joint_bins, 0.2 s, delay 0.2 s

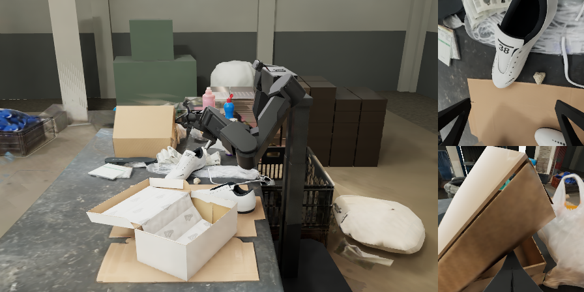R joints -9 3 -6 -105 4 -14 40, 495 -319 178, 90 -35 -25, -36 -93 0, 0. L joints 48 -39 -49 112 48 -47 -84, 398 125 198, 38 -25 -89, -89 16 -42, 99. Camera 484 1844 811, -10 -93 -34, -99 11 0

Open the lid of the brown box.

123 130 133 121 122 136 137 0 143 144 109 105 142 107 121 253
